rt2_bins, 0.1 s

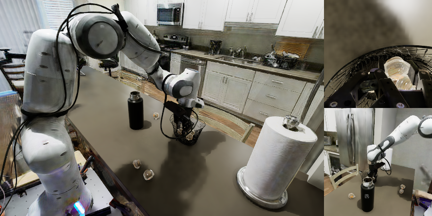R 564 -76 56, -10 2 -99, 16 99 0, 41. Camera -15 -498 594, 62 62 -48, 72 -70 4

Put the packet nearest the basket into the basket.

0 128 128 128 128 128 128 136
